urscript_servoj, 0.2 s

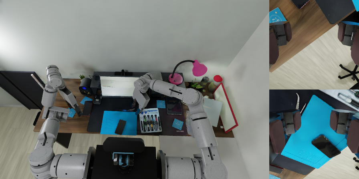R joints 12 99 142 54 136 -61 -74, 518 -35 105, -6 20 -98, -87 -49 -5, 68. L joints -149 -73 112 -105 -70 149 -22, 436 449 219, -10 -1 -99, -64 -76 7, 102. Camera -104 -39 1334, 57 1 -82, 3 -100 1
servoj([0.2113, 1.7322, 2.4870, 0.9393, 2.3735, -1.0634, -1.2973]) # right
rq_move(83) # right
servoj([-2.6050, -1.2663, 1.9618, -1.8325, -1.2160, 2.6057, -0.3921]) # left
rq_move(0) # left

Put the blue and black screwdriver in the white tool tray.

servoj([0.1983, 1.7479, 2.4794, 0.9173, 2.3839, -1.0512, -1.2516]) # right
